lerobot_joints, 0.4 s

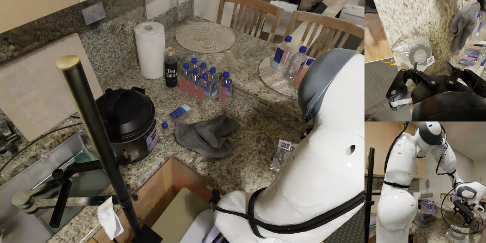R joints -4 9 -8 -134 43 132 -35, 497 -17 141, 6 48 -88, 14 87 48, 88. Camera -211 70 890, 53 39 -75, 59 -81 0
{"j1.pos": -4.4, "j2.pos": 8.8, "j3.pos": -8.1, "j4.pos": -134.2, "j5.pos": 43.1, "j6.pos": 132.0, "j7.pos": -35.5, "grip.pos": 100}

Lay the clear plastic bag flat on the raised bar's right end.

{"j1.pos": -5.4, "j2.pos": 16.3, "j3.pos": -5.0, "j4.pos": -131.4, "j5.pos": 59.8, "j6.pos": 132.0, "j7.pos": -43.9, "grip.pos": 100}
